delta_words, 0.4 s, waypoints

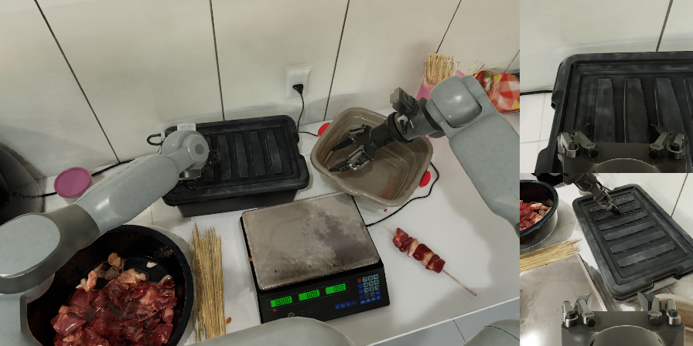R 187 707 547, -63 77 11, 21 3 98, 69. L -176 828 639, -9 81 59, 99 0 14, 83. Camera 972, 0 81 58, 100 0 0

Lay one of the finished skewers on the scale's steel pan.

R up 1 close 1 L left 5 up 41 near 5 tipaway 0 close 17
